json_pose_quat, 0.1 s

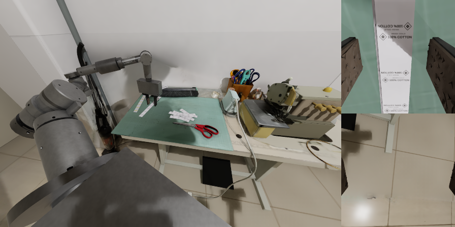R 446 -447 -87, 57 0 -82, 47 -82 32, 78. L 520 511 18, 0 0 -100, 21 -98 0, 47. Base. Head 35 39. Camera 70 33 436, 64 46 -62, 57 -82 -1
{"right": {"position": [0.446, -0.447, -0.087], "rotation": [0.089, 0.910, 0.287, 0.285], "gripper": 0.078}, "left": {"position": [0.520, 0.511, 0.018], "rotation": [0.000, 0.994, 0.106, -0.001], "gripper": 0.047}, "base": [0.000, 0.000, 0.000], "head": [0.603, 0.681]}

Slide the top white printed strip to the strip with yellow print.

{"left": {"position": [0.520, 0.511, 0.016], "rotation": [0.000, 0.994, 0.105, -0.001]}, "head": [0.601, 0.679]}
